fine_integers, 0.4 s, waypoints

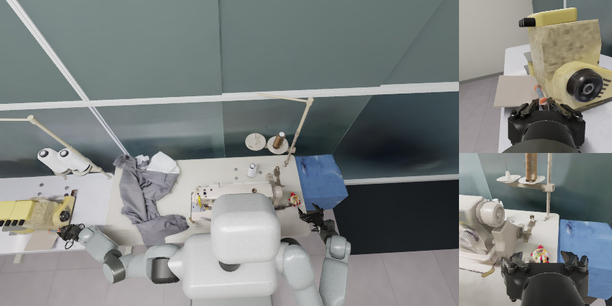R 292 -432 139, 79 17 -59, 21 -98 0, 86. L 265 972 6, 22 89 -40, 95 -29 -12, 20. Camera -95 4 1445, 50 -2 -87, -5 -100 0
29212,-43198,13909,-27027,-2842,-13811,8607,26537,97203,586,-17741,-12123,-10540,2049

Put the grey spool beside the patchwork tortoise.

29231,-43197,13907,-27029,-2850,-13804,8606,24268,90657,7393,-18501,-12838,-11042,0
